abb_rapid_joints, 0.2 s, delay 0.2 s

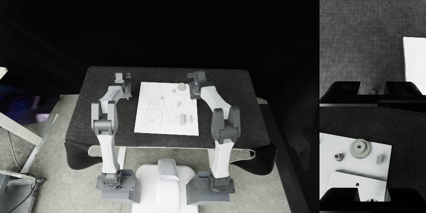R joints 9 120 95 -31 0 0, 493 -170 68, 55 9 -83, 15 -99 0, 10. L joints 1 127 95 -23 0 -1, 523 253 24, 57 0 -82, 2 -100 2, 7. Camera -122 18 969, 52 2 -85, 3 -100 -1
T_ROB_R: MoveAbsJ [9.0,120.4,95.1,-31.0,0.0,0.2], vmax, fine, tool0;
T_ROB_R: g_MoveTo 9.9;
T_ROB_L: MoveAbsJ [0.6,127.1,95.1,-23.0,0.3,-0.8], vmax, fine, tool0;
T_ROB_L: g_MoveTo 7.1;

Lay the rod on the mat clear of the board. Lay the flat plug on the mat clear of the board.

T_ROB_R: MoveAbsJ [1.3,110.4,82.9,-28.6,0.1,0.0], vmax, fine, tool0;
T_ROB_R: g_MoveTo 0.0;
T_ROB_L: MoveAbsJ [1.0,125.4,91.9,-21.9,0.0,0.0], vmax, fine, tool0;
T_ROB_L: g_MoveTo 0.0;
